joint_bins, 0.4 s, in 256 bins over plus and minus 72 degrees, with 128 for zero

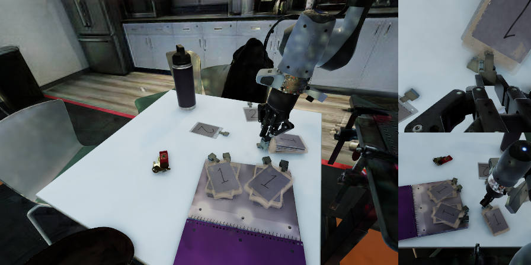R joints -25 38 11 -133 -111 181 44, 438 15 59, 18 7 -98, -74 66 -9, 20. Camera 403 541 467, 37 -70 -61, -91 -42 -7

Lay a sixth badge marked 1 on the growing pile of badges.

128 128 128 128 128 128 128 0
